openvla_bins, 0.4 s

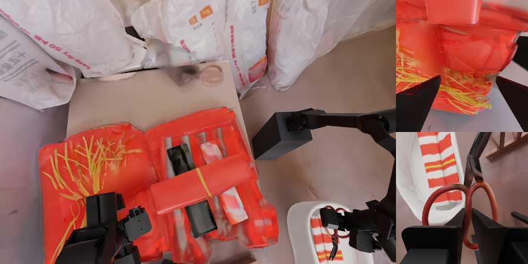R 517 346 686, -4 53 85, -98 -17 7, 7. L -213 274 535, -13 26 96, 37 91 -19, 86. Camera 1184, -1 -35 -94

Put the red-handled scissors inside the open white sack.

177 186 144 130 120 107 0 128 128 128 128 128 128 255
